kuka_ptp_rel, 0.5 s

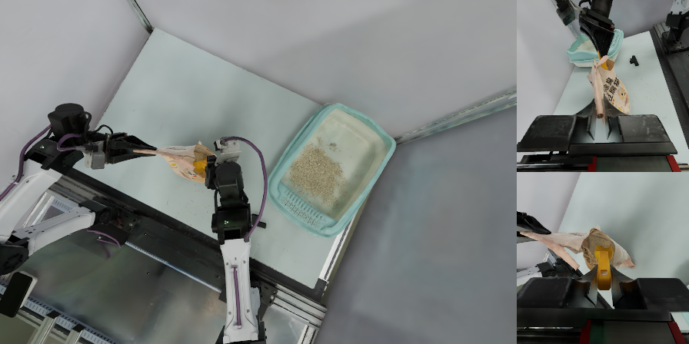R joints 32 93 81 -28 -22 17, 332 -10 240, 41 70 -58, 55 -70 -46, 21. L joints 3 72 54 -22 77 61, 295 168 266, 23 -96 -13, -91 -17 -38, 12. Camera 313 -176 907, 11 4 -99, 44 -90 1

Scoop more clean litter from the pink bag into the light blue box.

R: PTP_REL {A1 0.09, A2 0.07, A3 0.03, A4 -0.03, A5 0.12, A6 0.07}
R: GRIP(0.0)
L: PTP_REL {A1 -0.03, A2 -0.10, A3 -0.08, A4 0.08, A5 -0.02, A6 -0.09}
L: GRIP(0.0)
